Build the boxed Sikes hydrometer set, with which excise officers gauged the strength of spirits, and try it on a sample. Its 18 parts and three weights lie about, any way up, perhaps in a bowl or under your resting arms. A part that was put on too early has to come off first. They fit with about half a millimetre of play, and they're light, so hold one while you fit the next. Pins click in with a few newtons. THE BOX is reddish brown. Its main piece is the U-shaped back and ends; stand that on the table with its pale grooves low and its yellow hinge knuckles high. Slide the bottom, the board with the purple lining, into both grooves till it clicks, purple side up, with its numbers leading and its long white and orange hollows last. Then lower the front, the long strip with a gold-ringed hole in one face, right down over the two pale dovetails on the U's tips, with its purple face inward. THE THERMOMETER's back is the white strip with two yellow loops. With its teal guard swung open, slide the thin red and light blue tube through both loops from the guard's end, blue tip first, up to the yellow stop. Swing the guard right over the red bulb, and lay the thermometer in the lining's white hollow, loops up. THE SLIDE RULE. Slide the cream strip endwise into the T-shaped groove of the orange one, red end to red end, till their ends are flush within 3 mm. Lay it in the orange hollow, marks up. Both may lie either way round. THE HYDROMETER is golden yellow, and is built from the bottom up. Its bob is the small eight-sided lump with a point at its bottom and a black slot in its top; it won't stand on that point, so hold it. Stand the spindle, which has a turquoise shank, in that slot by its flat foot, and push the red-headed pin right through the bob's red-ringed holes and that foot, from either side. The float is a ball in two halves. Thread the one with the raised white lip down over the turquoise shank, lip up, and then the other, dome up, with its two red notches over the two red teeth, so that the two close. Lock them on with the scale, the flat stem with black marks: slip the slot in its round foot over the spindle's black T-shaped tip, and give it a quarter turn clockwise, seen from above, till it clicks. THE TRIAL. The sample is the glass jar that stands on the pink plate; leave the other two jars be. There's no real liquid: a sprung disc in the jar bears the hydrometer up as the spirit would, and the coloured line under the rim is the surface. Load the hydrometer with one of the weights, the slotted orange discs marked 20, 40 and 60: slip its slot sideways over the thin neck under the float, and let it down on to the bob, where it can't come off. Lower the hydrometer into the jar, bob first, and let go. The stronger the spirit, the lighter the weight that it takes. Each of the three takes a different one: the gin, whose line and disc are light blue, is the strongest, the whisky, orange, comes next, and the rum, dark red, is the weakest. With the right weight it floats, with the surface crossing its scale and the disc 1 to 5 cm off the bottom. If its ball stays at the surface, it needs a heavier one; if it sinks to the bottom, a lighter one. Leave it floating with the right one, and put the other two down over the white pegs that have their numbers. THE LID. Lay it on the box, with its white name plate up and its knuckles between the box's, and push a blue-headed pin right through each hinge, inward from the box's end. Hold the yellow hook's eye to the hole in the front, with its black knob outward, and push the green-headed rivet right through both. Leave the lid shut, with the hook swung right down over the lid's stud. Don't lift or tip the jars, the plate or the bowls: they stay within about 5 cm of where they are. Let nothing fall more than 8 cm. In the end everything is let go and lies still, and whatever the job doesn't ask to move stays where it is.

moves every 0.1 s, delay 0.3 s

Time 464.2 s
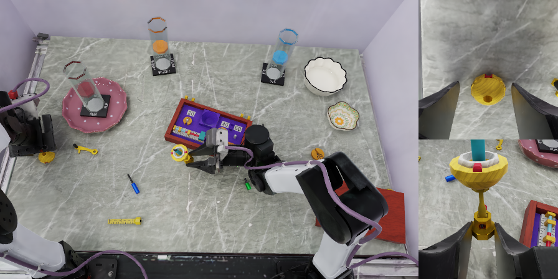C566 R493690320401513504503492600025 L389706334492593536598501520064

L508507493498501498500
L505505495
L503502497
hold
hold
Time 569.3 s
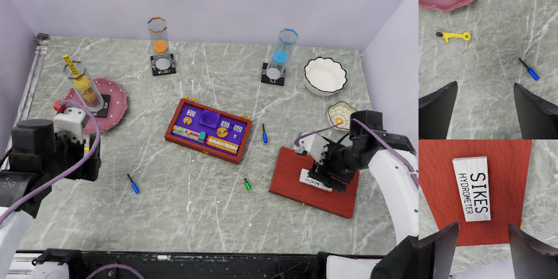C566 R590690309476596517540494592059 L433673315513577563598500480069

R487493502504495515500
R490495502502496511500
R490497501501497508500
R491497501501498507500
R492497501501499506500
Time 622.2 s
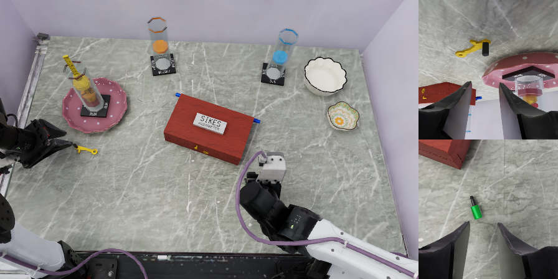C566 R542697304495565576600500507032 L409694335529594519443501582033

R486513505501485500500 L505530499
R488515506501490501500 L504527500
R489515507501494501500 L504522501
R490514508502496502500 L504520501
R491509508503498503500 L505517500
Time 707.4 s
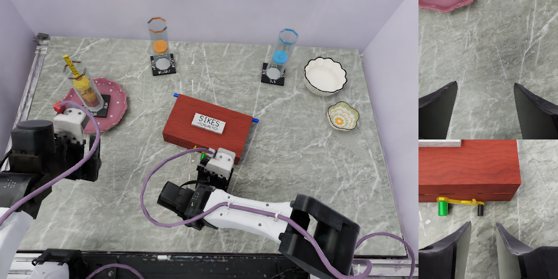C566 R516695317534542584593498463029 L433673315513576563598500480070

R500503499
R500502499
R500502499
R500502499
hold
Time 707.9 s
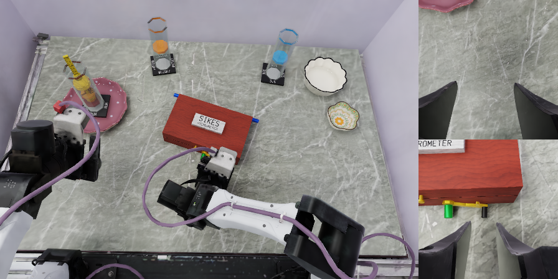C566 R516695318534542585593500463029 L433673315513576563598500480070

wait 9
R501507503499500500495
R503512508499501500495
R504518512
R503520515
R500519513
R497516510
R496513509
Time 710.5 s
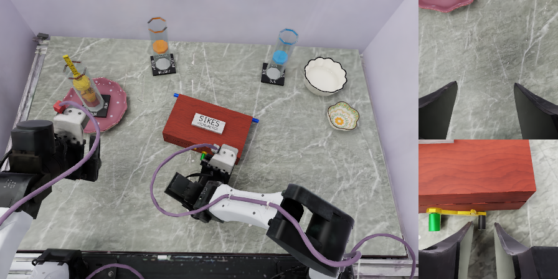C566 R518705323534543584593499462025 L433673315513576563598500480070

R499504502
R499504502
R500503502
R500502501
hold
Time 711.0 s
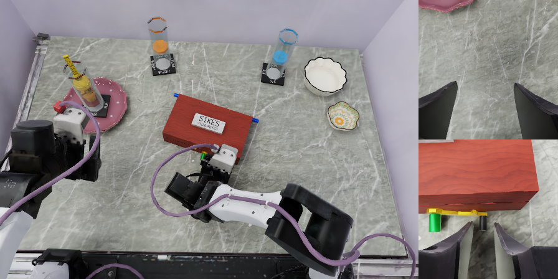C566 R518706324534543584593500463025 L433673315513576563598500480070

hold
hold
R500500500500500499495
R500500500500500499495
R500500500500500500495
R500500500500500500495
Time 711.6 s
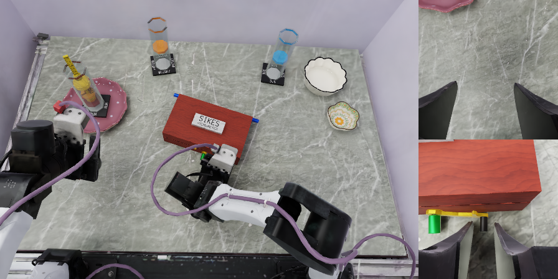C566 R518706324534542584593500462024 L433673315513576563598500480070

R500500500500500500495
R500500500500500500495
R500500500500500500495
R500500500500500500495
R500500500500500500495
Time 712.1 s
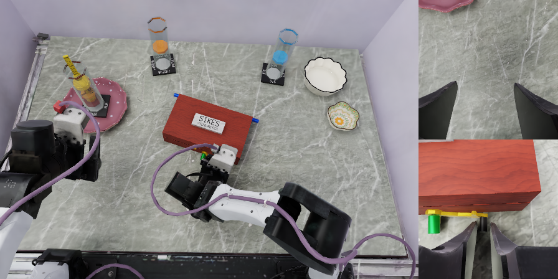C566 R518706324534542584593499462015 L433673315513576563598500480070

R500500500500500500495
R500500500500500500495
R499500500500500500495
R500500500500500500495
R499500500500500500495
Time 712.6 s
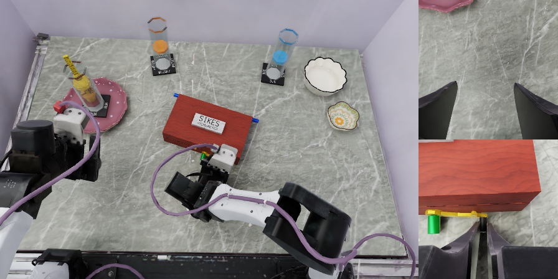C566 R518706324534542584593499462008 L433673315513576563598500480070

R500500500500500500509
R500500500
hold
hold
R500497500
R500493500
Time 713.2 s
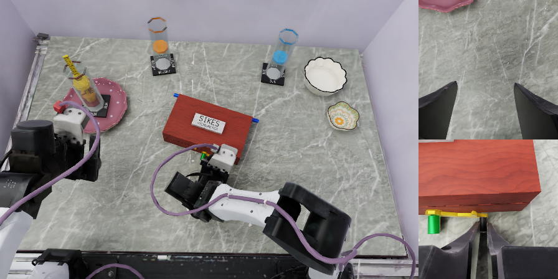C566 R518706324534542584593499462008 L433673315513576563598500480070

R500488500
R500482500
R499477500
R497472501
R493468501500499501500
R490466501
R488465503502499503500
R487464505503499504500
R484463506503500505500
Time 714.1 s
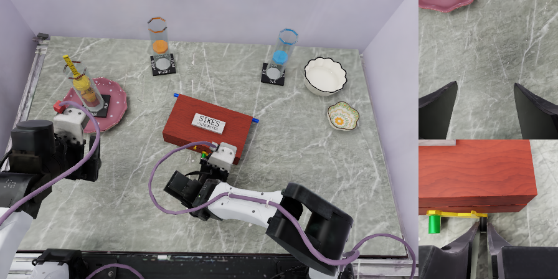C566 R518704324536544583593495463008 L433673315513576563598500480070

R481461508504500506500
R479462508505500507500
R478466509506500508500
R479470508506500509500
R480473508507500510500
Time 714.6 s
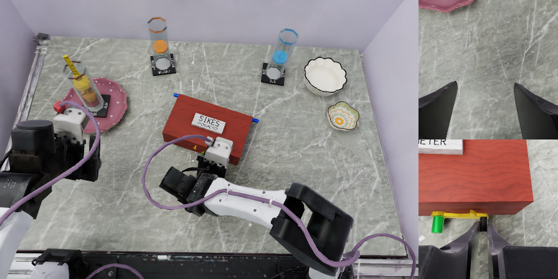C566 R517699324537545581592489463009 L433673315513576563598500480070

R481476507507500511500
R482478507507500511500
R482478507507500511500
R482478507507500511500
R482478507507500511500
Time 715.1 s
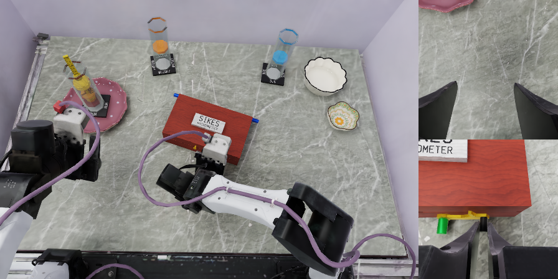C566 R517697324538545581592488463009 L433673315513576563598500480070

R483480506507500510500
R486484505506500509500
R490491503504500506509
R497501501
R502505500
R507508498498501497500
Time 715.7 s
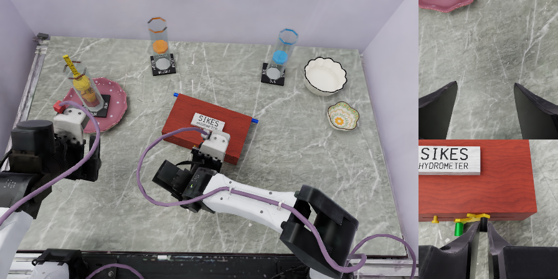C566 R512691326533542584593499464009 L433673315513576563598500480070

R510510497496500494500
R511510496496500493500
R512510496496500492500
R511510496496500493500
R511510496496500493500
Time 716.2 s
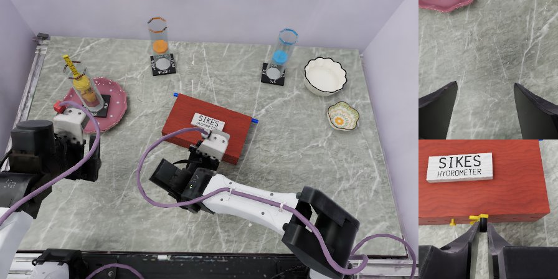C566 R509689328531541586593506463009 L433673315513576563598500480070

R510509496496500493500
R508509496497500494500
R506508497497500495500
R504506498498500497500
R503504499
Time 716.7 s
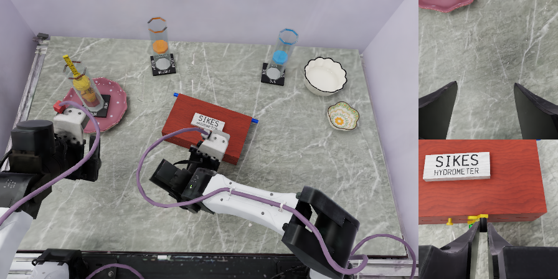C566 R510690327533542585593503463009 L433673315513576563598500480070

R500503500
hold
hold
R498500501
R498499501
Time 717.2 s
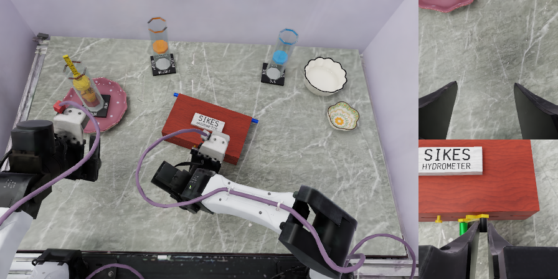C566 R512692326534542584593498463009 L433673315513576563598500480070

R495499501500499502520
R491498502500499502520
R487496504501500502515
R483494506
R479489508502500502500
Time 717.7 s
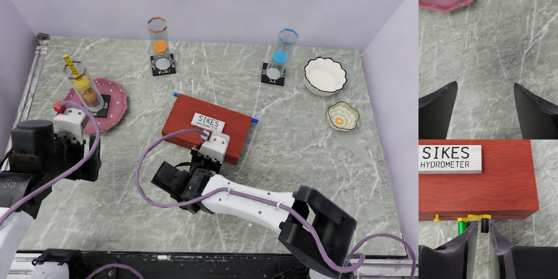C566 R512693326534543583593498463028 L433673315513576563598500480070

R478485509502500503500
R478484508502500503500
R478486507502500503500
R480488506
R481490505
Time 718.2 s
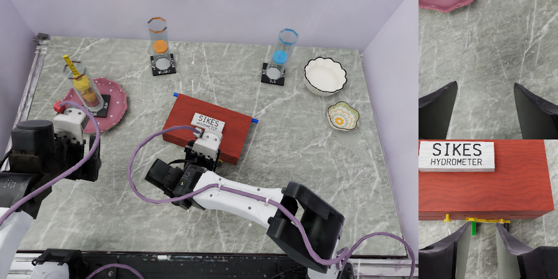C566 R507693328535543583593497463029 L433673315513576563598500480070

R483490504502500502500
R482490504502500503500
R482491505502500503500
R480492506503501503500
R478493506503501503500
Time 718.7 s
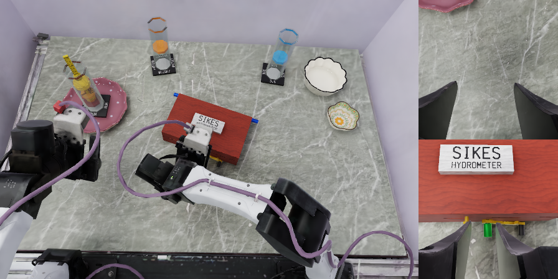C566 R503693330535544583593496463029 L433673315513576563598500480070

R478494506503500503500
R481493504502500502500
R484491504503500503500
R487488503503500503500
R491488501503500503500
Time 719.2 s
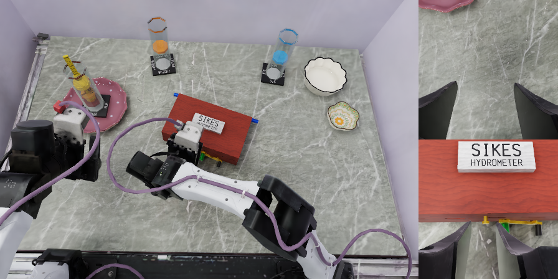C566 R497696333534544583593496463029 L433673315513576563598500480070

R492487501503500503500
R492487501503500503500
R497487501503501503500
R501487501503501503500
R502489493503501503500
R502490484503500503500
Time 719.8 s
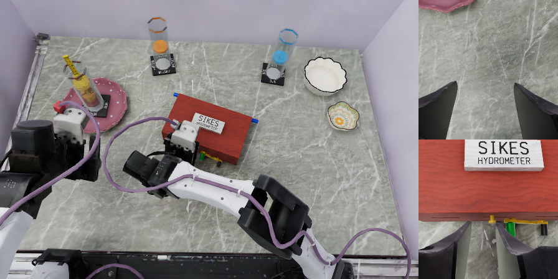C566 R496696333535544583593496463029 L433673315513576563598500480070

R501491474502500502500
R499488471503500502500
R498484474503501503500
R500483482504502503500
R501483487504502503500
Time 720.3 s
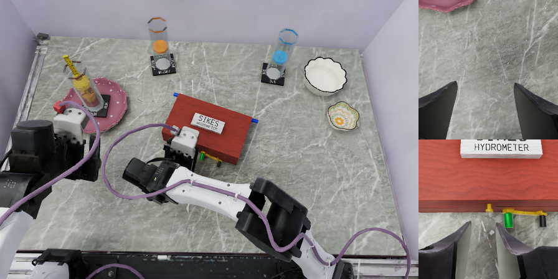C566 R495698327534544583593496464029 L433673315513576563598500480070

R500482491504502503500
R498482491504501503500
R497483492504501503500
R496483493504501503500
R497484494504501503500
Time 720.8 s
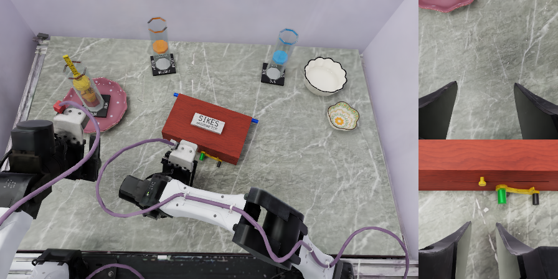C566 R495698320534545583593496464029 L433673315513576563598500480070

R497485494504501503500
R498487496504501502500
R498487498503500501500
R498487500503500501500
R499488502503500501500
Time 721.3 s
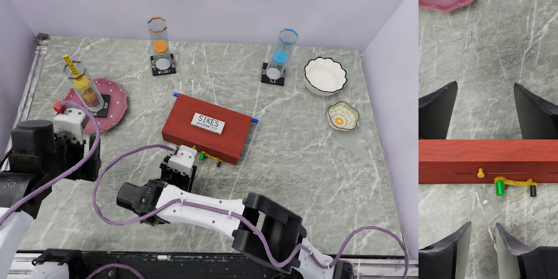C566 R494697317534545583593498463029 L433673315513576563598500480070

R498488502503500501500
R498488502503500501500
R498489502503500501500
R499490502503500501500
R500492501
R500493501
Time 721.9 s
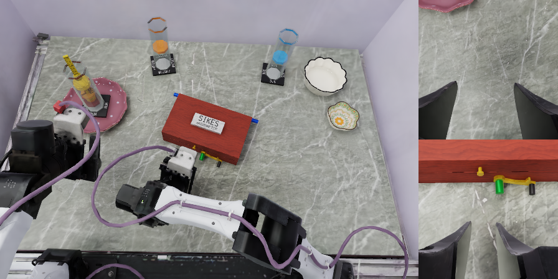C566 R493696317534545583593498463029 L433673315513576563598500480070

R499494501
R499495501
R499495501
R500496501
R500497501
